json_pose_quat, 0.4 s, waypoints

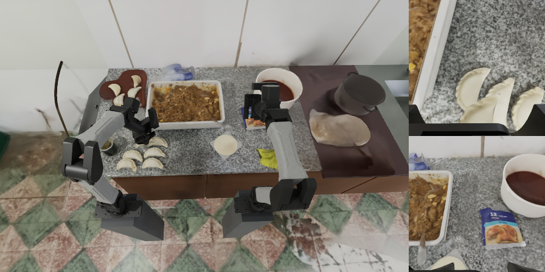R 339 -296 234, 75 3 -66, 2 -100 -2, 73. L 308 202 84, 10 -43 -90, -97 -23 0, 46. Camera -199 -46 992, 49 -3 -87, -4 -100 2
{"right": {"position": [0.339, -0.296, 0.234], "rotation": [0.013, -0.910, -0.004, -0.413], "gripper": 0.073}, "left": {"position": [0.308, 0.202, 0.084], "rotation": [0.140, 0.763, -0.606, 0.180], "gripper": 0.046}}

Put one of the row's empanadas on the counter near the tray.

{"right": {"rotation": [0.013, -0.911, -0.004, -0.413]}, "left": {"position": [0.274, 0.057, 0.076], "rotation": [0.081, 0.908, -0.358, 0.202], "gripper": 0.043}}
